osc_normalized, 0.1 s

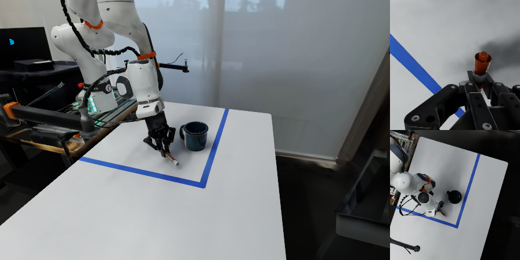R 446 -226 38, 26 -14 -95, 50 86 1, 17. Camera 727 -770 517, -24 81 -53, 96 28 0

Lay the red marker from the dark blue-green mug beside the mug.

[-0.003, -0.001, -0.015, 0.000, 0.000, 0.000, 1.00]
